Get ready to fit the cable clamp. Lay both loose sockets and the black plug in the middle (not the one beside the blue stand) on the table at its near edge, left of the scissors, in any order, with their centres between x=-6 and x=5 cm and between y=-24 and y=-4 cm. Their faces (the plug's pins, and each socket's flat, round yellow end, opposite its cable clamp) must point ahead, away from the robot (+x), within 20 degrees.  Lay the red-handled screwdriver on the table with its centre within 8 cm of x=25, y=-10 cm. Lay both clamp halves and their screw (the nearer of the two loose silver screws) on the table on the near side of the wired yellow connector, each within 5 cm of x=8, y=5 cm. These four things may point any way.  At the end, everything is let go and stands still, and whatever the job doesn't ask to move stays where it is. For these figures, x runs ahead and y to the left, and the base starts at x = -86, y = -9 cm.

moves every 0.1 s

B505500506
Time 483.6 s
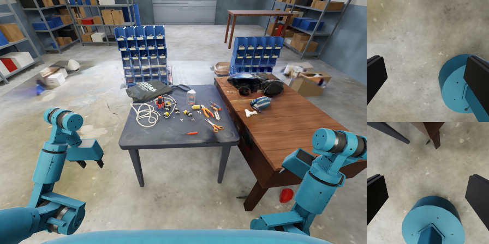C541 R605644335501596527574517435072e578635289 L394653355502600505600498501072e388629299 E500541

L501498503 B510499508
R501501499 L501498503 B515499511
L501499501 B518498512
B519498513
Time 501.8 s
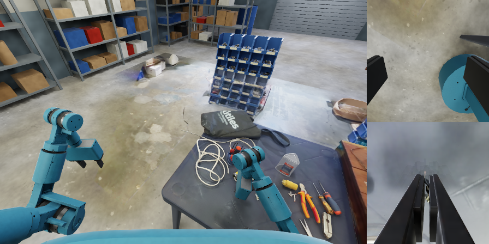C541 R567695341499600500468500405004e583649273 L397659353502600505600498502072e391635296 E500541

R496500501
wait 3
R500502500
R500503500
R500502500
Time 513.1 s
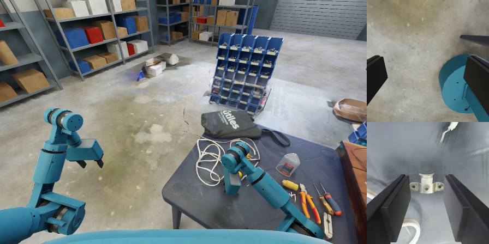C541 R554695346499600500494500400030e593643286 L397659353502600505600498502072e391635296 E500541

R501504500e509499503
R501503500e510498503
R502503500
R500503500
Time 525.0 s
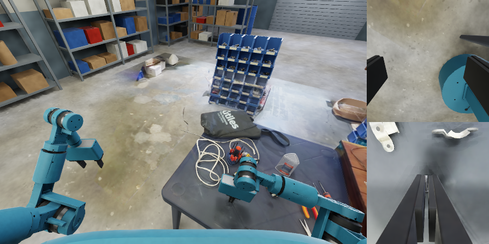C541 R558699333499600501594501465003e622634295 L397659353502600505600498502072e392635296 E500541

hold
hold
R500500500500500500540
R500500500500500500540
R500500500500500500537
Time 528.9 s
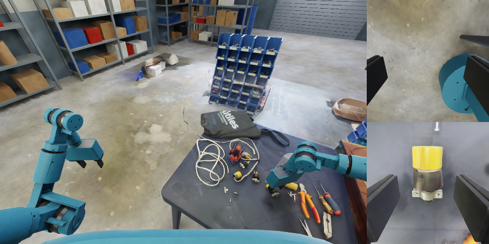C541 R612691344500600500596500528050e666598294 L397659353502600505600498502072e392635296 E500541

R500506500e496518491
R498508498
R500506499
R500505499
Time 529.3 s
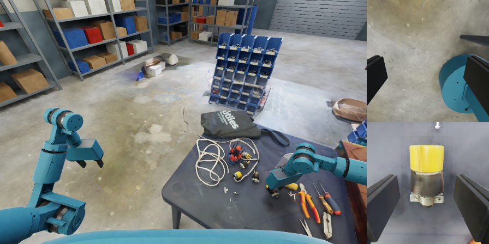C541 R612693344499600500596501528050e665603292 L397659353502600505600498502072e392635296 E500541

R500504500
R500504500e497510495
R500504500e497512495
R499504499
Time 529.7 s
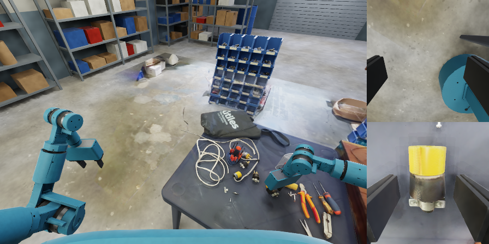C541 R612695344499600500596501528050e664606291 L397659353502600505600498502072e392635296 E500541

R500503500
R499503500
R500503500
R500503500
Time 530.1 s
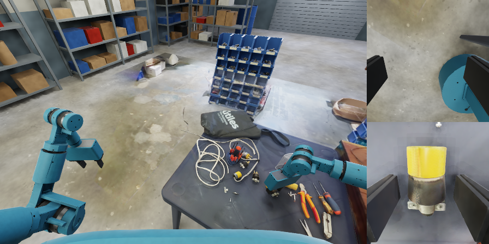C541 R612696344499600500596501528050e664607291 L397659353502600505600498502072e392635296 E500541

R500502500
R500502500
R500503500e498507496
R500503499e498507496
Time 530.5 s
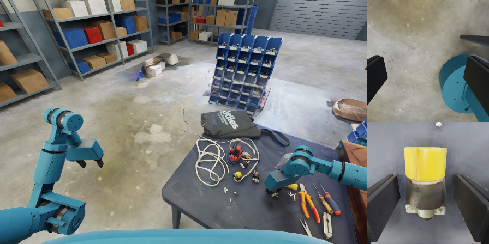C541 R612697344499600500596500528050e663608290 L397659353502600505600498502072e392635296 E500541

R499503499
R500502500
R500502500
hold
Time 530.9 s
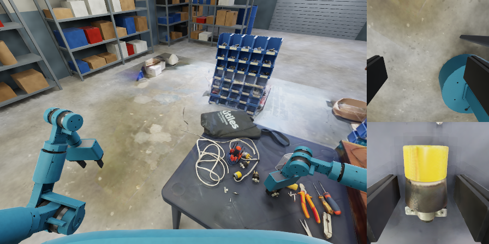C541 R612698344499600500596501528050e663609290 L397659353502600505600498502072e392635296 E500541

hold
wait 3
R500501500500500500460
R500501500500500500460
R500500500500500500462
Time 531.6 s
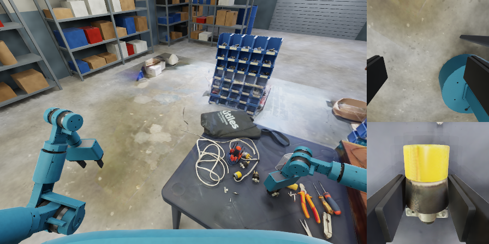C541 R612698344499600500596501528034e663609290 L397659353502600505600498502072e392635296 E500541

R500500500500500500467
R499500500500500500467
R500500500500500500467
R500489500
R500478500
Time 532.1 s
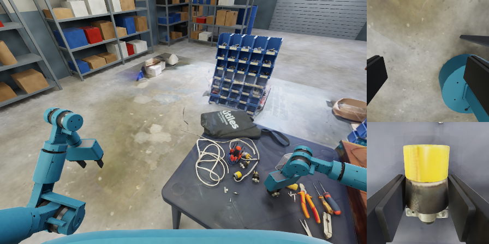C541 R612696343500600500596500529034e664608290 L397659353502600505600498502072e392635296 E500541

R496468485501509500490
R493462468501517500490
R495477478500510500490
R499494495
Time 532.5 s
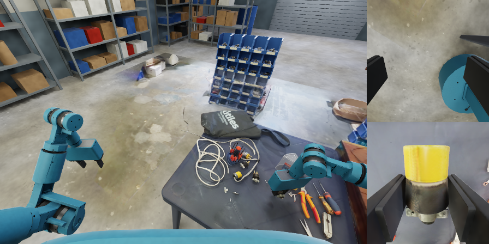C541 R610684336499600501599501514034e668606287 L397659353502600505600498502072e392635296 E500541

hold
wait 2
R497501499e499503499
R489504495501498500490e494513497
R478507489502496500490e487526493
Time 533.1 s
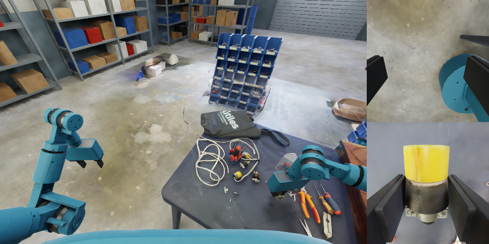C541 R608685334500600502599499515034e665610285 L397659353502600505600498502072e392635296 E500541

R468509482503497501490e480538487
R461510477504499503490e474547480
R459509472504502504490e468553470
R462507468504507505490e462556460
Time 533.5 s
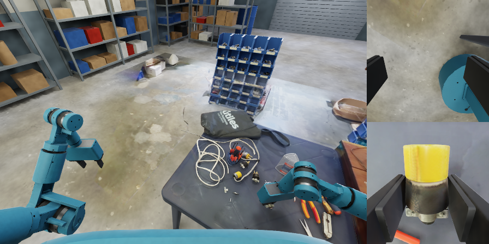C541 R594688325497600509599501514034e654629275 L397659353502600505600498502072e392635296 E500541

R468505464503512506490e458555449
R480504458501518505490e455551439
R493503452499523504490e454543432
R504504447497526504490e456533427
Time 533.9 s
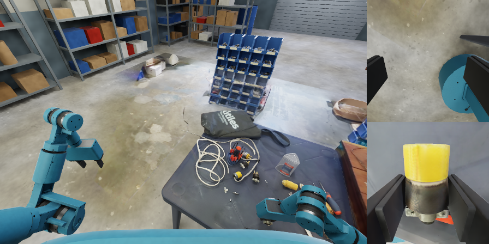C541 R589689308495599512599507484034e637648249 L397659353502600505600498502072e392635296 E500541

R512506443494527502490e458523428
R518507441492527500490e461514434
R518504445492524499490e467507444
R515502453493518499490e476508462 Le501503504
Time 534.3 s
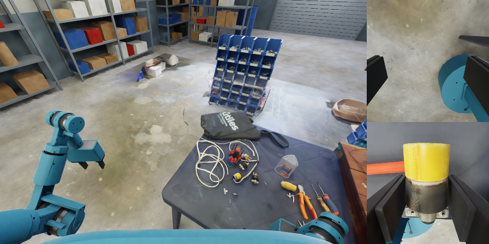C541 R597695283499600503585503448034e621653219 L398661353502600505600498500072e391636295 E500541

R509500471496510499490e486515484 Le502508507
R503500488498504500490e495522504 L500503500e502513509
R500499498e500526514 L500505500e502515510
Re501527516 L500505500e502516510
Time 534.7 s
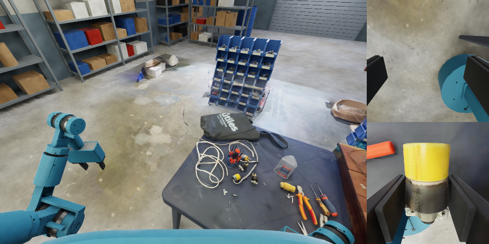C541 R597698281499600500582501443034e617653216 L396664356502600505600498501072e390637297 E500541

Re501527515 L500504500e502515511
Re501527515 Le502514512
Re502527515 Le502514512
Re502527515 Le502514513
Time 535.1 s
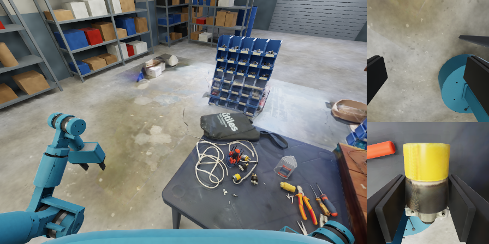C541 R597698281499600500582501443034e617653216 L396665356502600505600498501072e389637296 E500541

Re501527515 Le503514513
R500503500
R500505500
R500505499
R500504499
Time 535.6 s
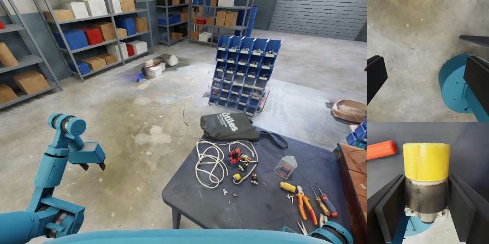C541 R597700282499600501582502443034e617653215 L396665356502600505600498501072e389637296 E500541

R500504499
R500503500e491501497
R500503500e489501497
R499503500
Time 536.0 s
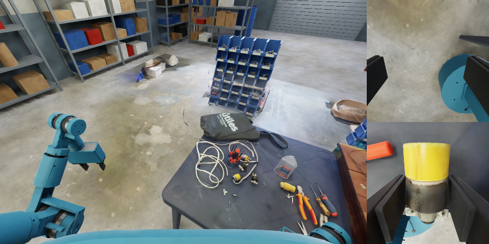C541 R597701282499600501582501443034e615654214 L396665356502600505600498501072e389637296 E500541

R500503499
R500502500
R500502500
R500502500e492500497
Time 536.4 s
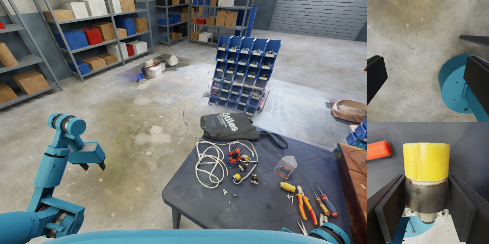C541 R597702282499600501582501443034e614653213 L396665356502600505600498501072e389637296 E500541

R500502499e491500497
R499502500
R500502500
R500502500
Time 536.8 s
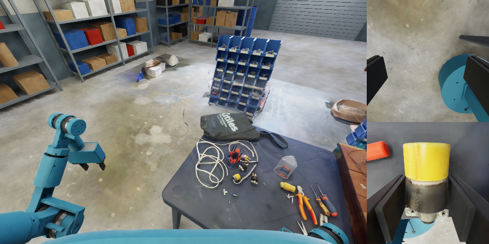C541 R597703282499600501582501443034e612654213 L396665356502600505600498501072e389637296 E500541

R500502500
R500502500
R500502499e491500497
Re491500498
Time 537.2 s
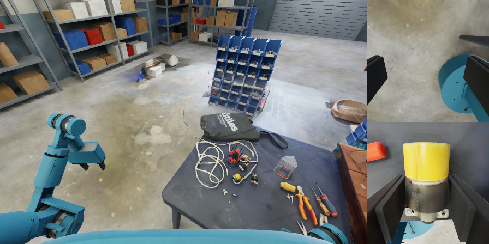C541 R597704282499600501582501443034e611654212 L396665356502600505600498501072e389637296 E500541

hold
hold
hold
R500500500500500500517
R500500500500500500517
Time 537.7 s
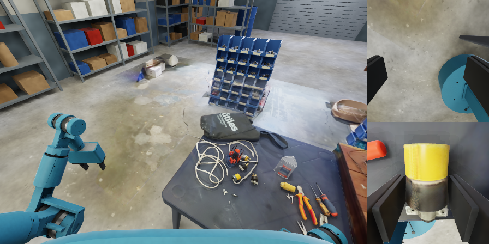C541 R597704282499600501582501443043e610654212 L396665356502600505600498501072e389637296 E500541

R500500500500500499513
hold
hold
hold
R500485500
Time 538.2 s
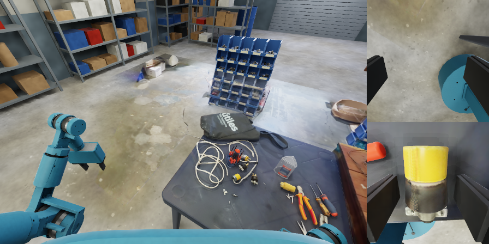C541 R598703281500600500582500443050e608654213 L396665356502600505600498501072e389637296 E500541

R500472500
R489464516501508501500
R479461530501517501500
R480476522501511502500
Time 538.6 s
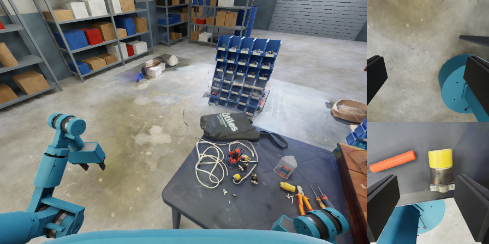C541 R594691286500600500575500433050e594657225 L396665356502600505600498501072e389637296 E500541

R492493509e495501512
Re506500501
hold
hold
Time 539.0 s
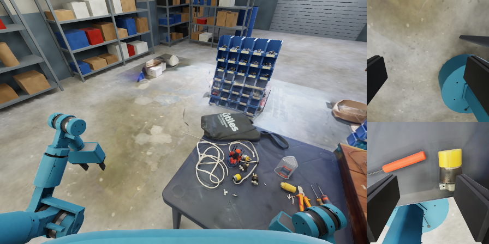C541 R593687287499600500573501432050e594655227 L397662354502600505600498501072e390635294 E500541

hold
R499500500500502500500e499499499
R499501501500507500500e497499499
R498503504500513500500e494499500
R497506506501518500500e491499500
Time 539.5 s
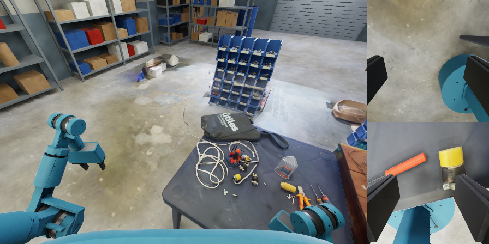C541 R593688288499600501563501423050e592655227 L397662354502600505600498501072e390635294 E500541

R496507507501522500500e488499499
R495508507500526500500e486499501
R494510508500529501500e485498502
R494510508500530501500e484498501
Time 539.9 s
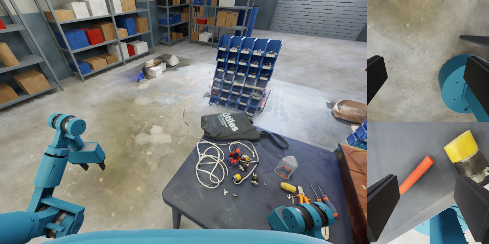C541 R591692291499600502527502404050e586655227 L397662354502600505600498501072e390635294 E500541

R494510507499530500500e484498501
R493511506499529500500e484497501
R493511506500528500500e484497500
R494510505500526500500e485497499
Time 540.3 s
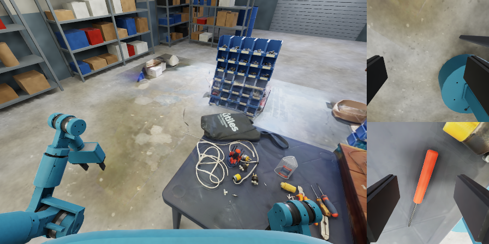C541 R589696294500600501484501401050e580654227 L397662354502600505600498501072e390635294 E500541

R495508503500522501500e487497500
R495507502500518500500e490498500
R496505502499514500500e492498501
R497503501499508500500e495499502
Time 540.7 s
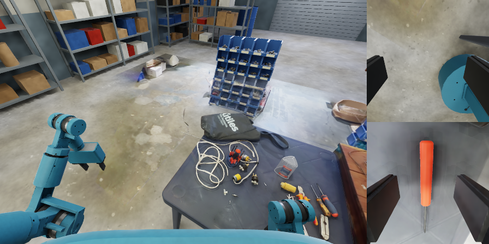C541 R587699295500600501461500408050e576653227 L397662354502600505600498501072e390635294 E500541

R499501501500503500500e498499500
hold
hold
hold
hold
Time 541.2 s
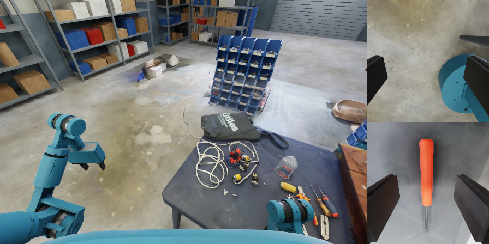C541 R587699295500600501459500409050e576653227 L397662354502600505600498501072e390635294 E500541

R500501500500500500478
R500503500500500500478
R500504500500499500488e520503497
R500503499e526504496
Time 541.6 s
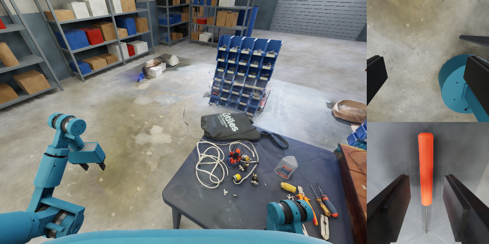C541 R586700296499600501459500409030e579653227 L397662354502600505600498501072e390635294 E500541

R503503499
R501503500
R501503500e518502499
R500503500e522502499
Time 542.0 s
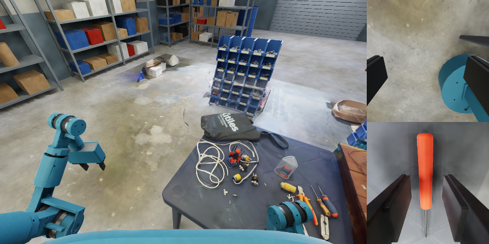C541 R587702296499600501460500409029e585654226 L397662354502600505600498501072e390635294 E500541

R503502500
R501502500
R500502499
R500502499e516501499
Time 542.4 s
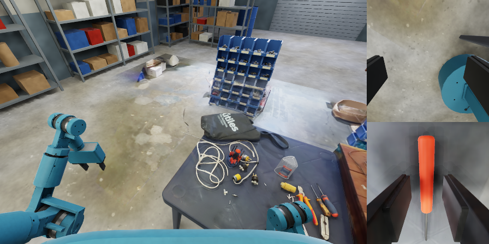C541 R586702295499600501460500409028e588655226 L397662354502600505600498501072e390635294 E500541

R500502500e519501500
R503503500
R501503500
R500502500
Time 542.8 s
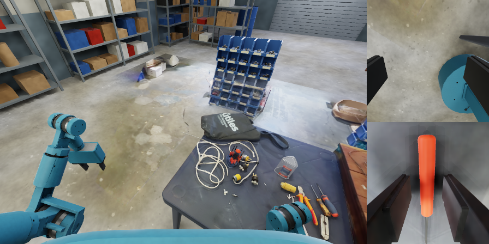C541 R587703296500600501460501408028e593655226 L397662354502600505600498501072e390635294 E500541

R500502500e511500500
Re511500500
R502500499
hold
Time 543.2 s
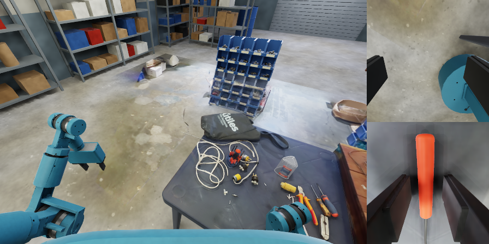C541 R587704295499600501460500408028e595655226 L397662354502600505600498501072e390635294 E500541

hold
hold
hold
R500500500500500500472
